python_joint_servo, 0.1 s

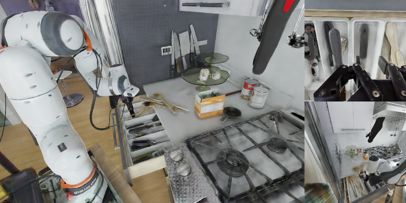R joints 2 4 28 -147 -14 153 66, 398 228 -27, 8 -4 -100, 40 91 -1, 42. Camera 44 -478 590, 49 66 -57, 75 -65 -10
arm.servo_j([0.040, 0.069, 0.486, -2.567, -0.248, 2.677, 1.147])
arm.gripper.move(0.042)

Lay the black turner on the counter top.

arm.servo_j([0.042, 0.109, 0.469, -2.551, -0.307, 2.703, 1.200])
